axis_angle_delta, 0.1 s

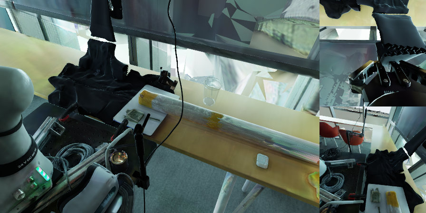R 809 216 412, 37 0 -93, -4 100 -1, 22. Camera -152 -544 745, 66 34 -67, 47 -89 0

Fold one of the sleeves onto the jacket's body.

position: -0.3 0.2 -0.1; rotation: 0.94 0.20 0.27 0.6; gripper: 0.0
